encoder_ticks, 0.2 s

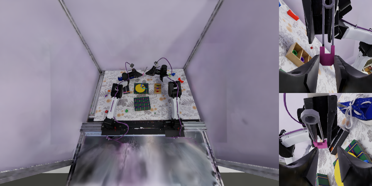R joints 8 141 105 35 -65 57, 547 -57 175, 28 96 0, 51 -15 -85, 34. L joints -14 160 120 77 63 -92, 531 1 171, 13 -95 27, -56 15 82, 24. Camera -169 10 958, 50 2 -86, 0 -100 -2
2141,3650,3248,2441,1303,2698,34,1889,3870,3416,2923,2765,997,24

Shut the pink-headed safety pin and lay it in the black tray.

2141,3639,3245,2449,1302,2694,34,1889,3870,3416,2923,2766,996,0
